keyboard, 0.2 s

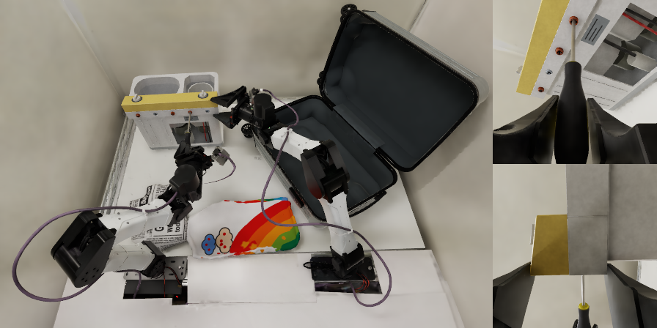R -122 698 674, -82 3 58, 2 100 -3, 70. L -212 716 517, -4 1 100, 45 89 1, 27. Camera 949, -2 85 53, 100 2 0

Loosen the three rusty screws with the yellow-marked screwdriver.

R> x41 L> l9 x27
